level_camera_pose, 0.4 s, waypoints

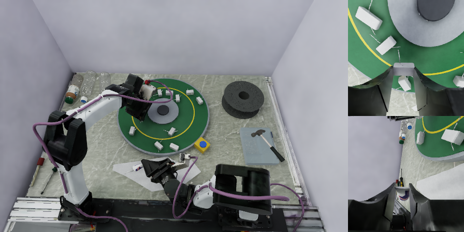R -107 752 276, -50 9 86, 35 93 11, 26. L -160 786 511, 23 91 36, 82 2 -57, 38. Camera 867, 0 84 54, 100 0 0
R473688319450509586535593511026 L460696378523591536582502443038

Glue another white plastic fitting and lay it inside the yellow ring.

R473688319450509586535593510020 L461703378524590536582500443000
